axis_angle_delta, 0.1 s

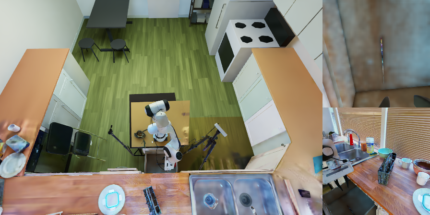R 317 10 53, -4 -43 -90, 99 -15 3, 32. Camera 576 -22 1701, -48 3 -88, 7 100 0

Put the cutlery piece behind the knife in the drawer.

position: 2.9 -0.7 4.3; rotation: 0.24 -0.26 -0.94 11.0; gripper: 3.2
